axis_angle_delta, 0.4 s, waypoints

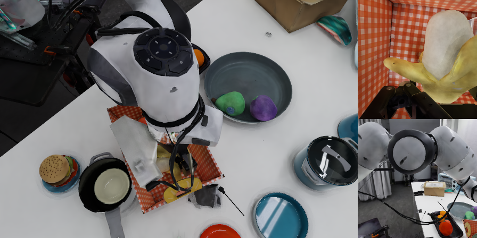R 635 -379 40, 3 -4 -100, -70 71 -5, 68. Camera 692 -549 577, -12 45 -89, 97 23 -2

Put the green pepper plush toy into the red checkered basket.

position: 0.2 1.8 9.6; rotation: 0.93 0.15 -0.32 0.5
